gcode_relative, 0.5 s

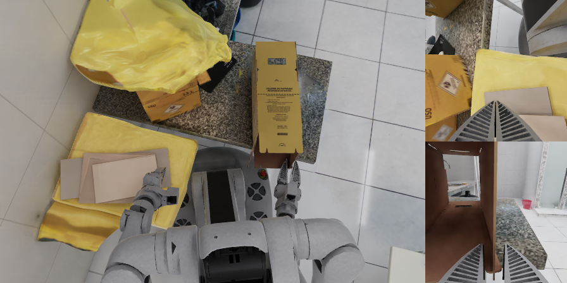R 339 -302 40, 92 -29 -28, -29 -96 1, 30. L 336 210 138, 68 -15 -72, -70 15 -69, 0. Camera -46 30 1442, 34 -1 -94, -9 -100 -2

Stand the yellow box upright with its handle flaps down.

T1 G91 G1 X-0.6 Y-1.1 Z0.2 A0.0 B0.0 C0.0 S33.7
